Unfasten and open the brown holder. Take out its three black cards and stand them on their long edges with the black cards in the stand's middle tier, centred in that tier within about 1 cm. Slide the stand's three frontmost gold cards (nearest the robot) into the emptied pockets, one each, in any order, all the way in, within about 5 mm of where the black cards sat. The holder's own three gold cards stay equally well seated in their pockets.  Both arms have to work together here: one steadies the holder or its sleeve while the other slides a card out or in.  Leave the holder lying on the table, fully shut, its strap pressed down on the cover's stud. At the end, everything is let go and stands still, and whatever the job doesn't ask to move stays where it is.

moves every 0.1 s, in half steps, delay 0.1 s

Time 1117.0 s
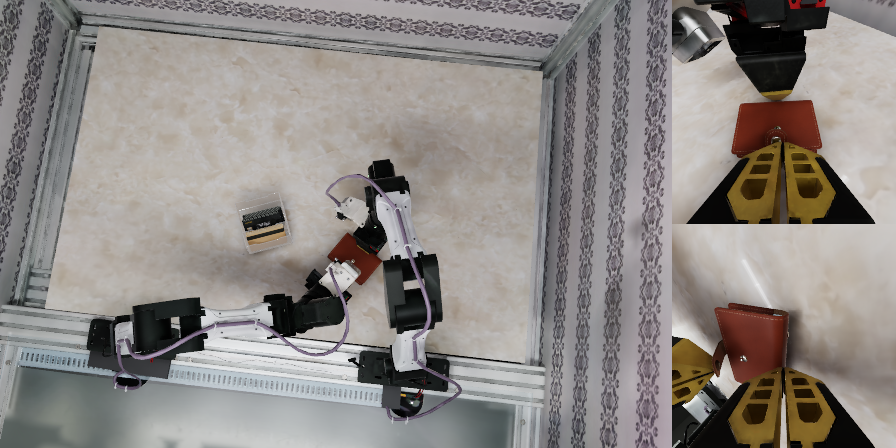C579 R517855305484594469556534575000 L504851292555558560574501432000

L495504507
L495504505
L496504502
L496502502
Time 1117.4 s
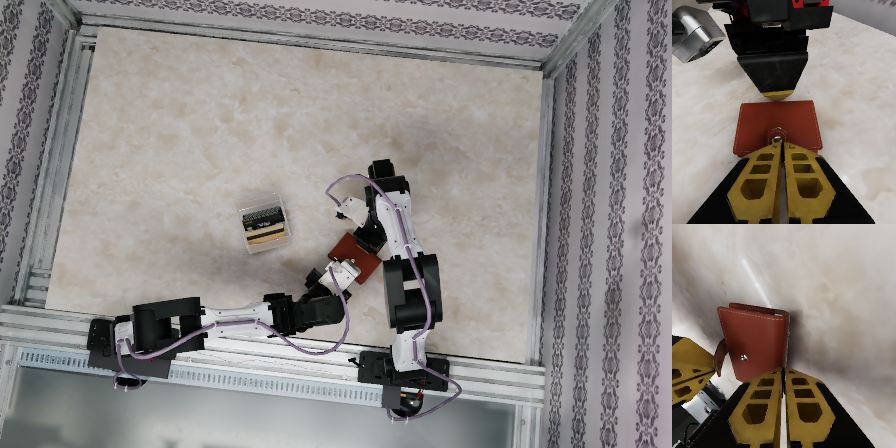C579 R517855305484594469556534575000 L504851293554558560574501433000

L496504502
L496502502
L496502502
L496502502
L496502502
L496502502
L496502502
L496502502
L496502500
hold
R505500505
R507500511
R508502515
R510506515 L500502496
R509514507 L501502492
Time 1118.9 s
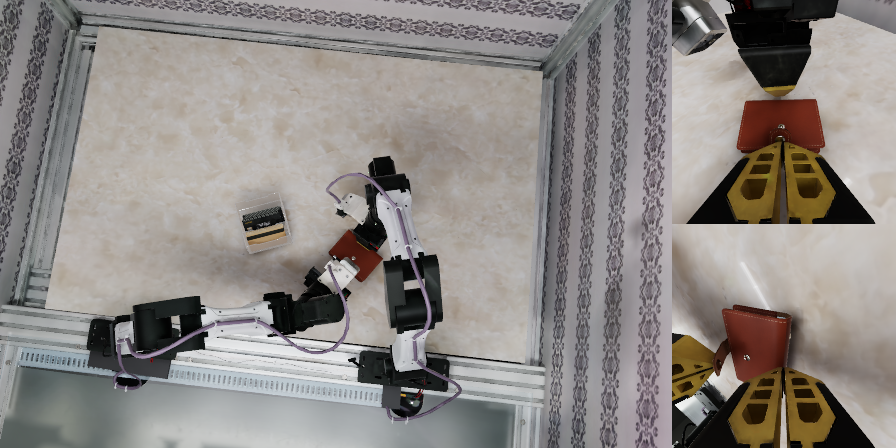C579 R517853308484595472556532576000 L503851294553558562575502434000

R508524499494500497500 L503502492
R507532493492500497500 L503502492
R505536493492500497500 L503502492
R505534493492500497500 L503502492
